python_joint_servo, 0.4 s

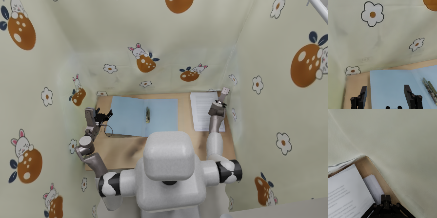R joints 23 9 13 -71 17 41 -29, 582 -474 26, 60 -47 -65, -61 -79 0, 0. L joints 7 12 -31 -128 0 48 -46, 466 338 261, 93 -24 -28, -26 -97 -3, 70. Camera -147 18 1212, 52 -3 -85, -11 -99 -3
right.servo_j([0.403, 0.150, 0.233, -1.235, 0.303, 0.717, -0.513])
right.gripper.move(0.000)
left.servo_j([0.119, 0.203, -0.538, -2.229, 0.005, 0.831, -0.807])
left.gripper.move(0.070)

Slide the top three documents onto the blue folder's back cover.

right.servo_j([0.403, 0.153, 0.229, -1.210, 0.302, 0.693, -0.504])
